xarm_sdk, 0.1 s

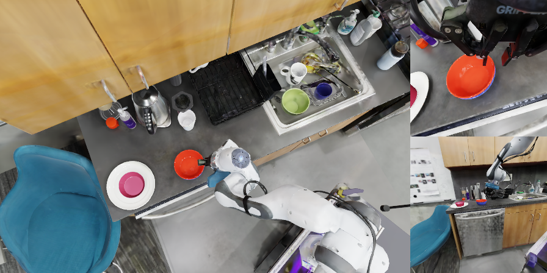R 636 41 94, 34 15 -93, -59 -73 -34, 36. Camera 482 214 1425, 17 -19 -97, -75 -66 0
arm.set_servo_cartesian([636.1, 41.0, 94.1, -160.0, -9.4, -42.5])
arm.set_gripper_position(347)

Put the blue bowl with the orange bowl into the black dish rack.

arm.set_servo_cartesian([637.9, 40.8, 85.9, -160.1, -9.4, -42.5])
arm.set_gripper_position(342)
